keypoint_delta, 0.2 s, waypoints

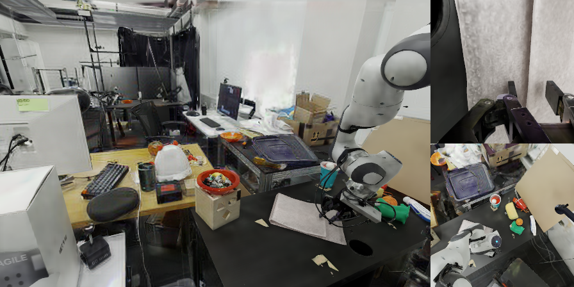R 471 591 709, -39 90 19, -82 -44 36, 36. Camera 618, 0 35 94, 100 -1 0

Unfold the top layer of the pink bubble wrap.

R490500506491498502499500499
